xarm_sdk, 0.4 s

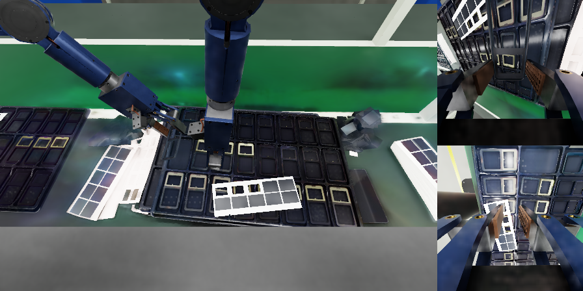R 249 12 170, 2 6 -100, 100 -9 1, 25. L 353 122 137, 1 -53 -85, 15 84 -52, 48. Base. Head 0 57. Camera 22 2 570, 55 1 -84, 0 -100 -1
right.set_servo_cartesian([249.1, 12.1, 169.7, 179.4, -3.7, 85.1])
right.set_gripper_position(281)
left.set_servo_cartesian([352.6, 122.4, 136.6, -148.5, 5.0, 172.7])
left.set_gripper_position(538)
base.move(0.0, 0.0, 0.0)
head.move(0.0, 57.3)

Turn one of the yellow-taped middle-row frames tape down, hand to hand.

right.set_servo_cartesian([243.8, 3.9, 152.5, 179.9, -0.2, 85.9])
right.set_gripper_position(296)
left.set_servo_cartesian([359.4, 123.0, 119.7, -159.3, 6.8, 173.6])
left.set_gripper_position(475)
head.move(0.0, 57.2)
